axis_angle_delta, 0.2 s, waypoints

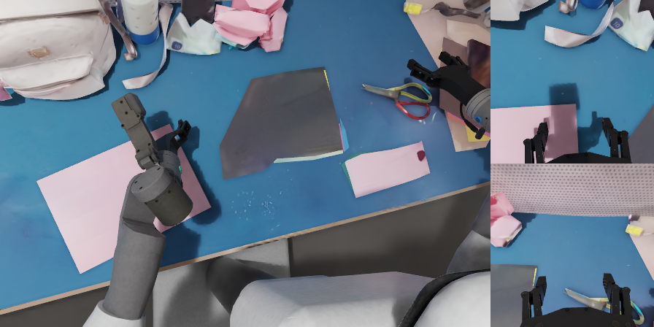R 470 -333 216, 79 20 -57, 25 -97 0, 72. L 358 195 60, 60 -4 -80, 41 -84 35, 72. Camera 157 205 852, 16 -22 -96, -6 -98 21

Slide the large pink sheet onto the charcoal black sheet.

left position: -2.2 -2.7 -0.7; rotation: 0.14 0.92 -0.36 5.5
